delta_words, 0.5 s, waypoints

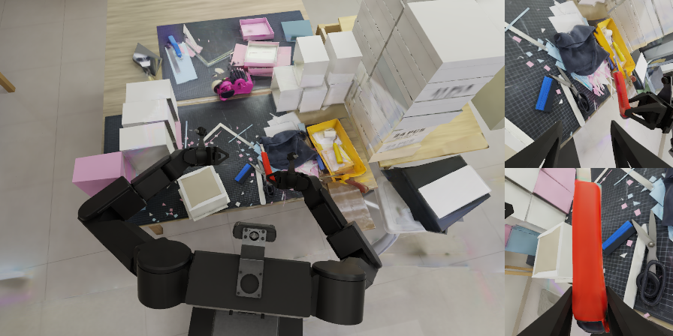R 92 1086 515, -74 55 40, 67 66 34, 31. L -98 1016 571, 73 58 36, 68 -66 -32, 47. Camera 1266, 1 89 46, 100 -2 0

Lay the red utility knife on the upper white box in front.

R left 28 up 37 away 10 tipaway 1 ccw 1 tipleft 21 close 12 L right 39 up 13 away 6 tipaway 2 cw 3 tipright 21 open 5
